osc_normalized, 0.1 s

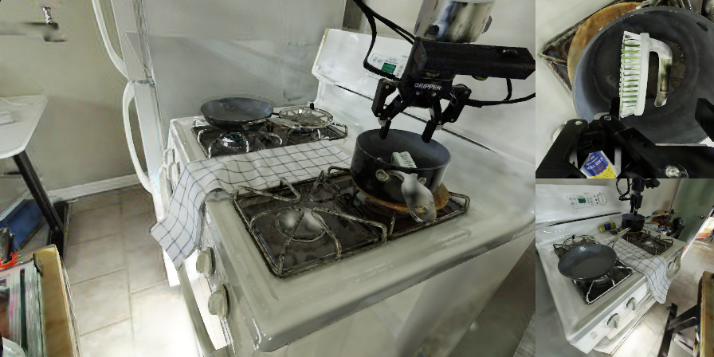R 716 -140 145, 6 8 -99, -76 65 1, 74. Camera 224 -375 348, 52 67 -53, 81 -59 4

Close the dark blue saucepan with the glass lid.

[0.027, 0.087, 0.021, 0.010, -0.014, -0.038, -0.68]
